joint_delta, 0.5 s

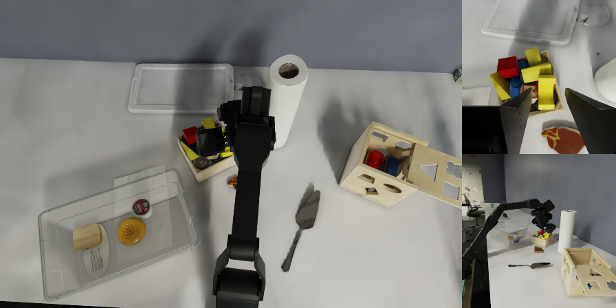R joints -4 126 132 -66 -20 -14, 530 23 120, 49 31 -81, 31 -94 -16, 44. Camera 148 -3 779, 45 2 -89, 4 -100 0

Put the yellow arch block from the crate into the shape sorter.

R521537488554526504501
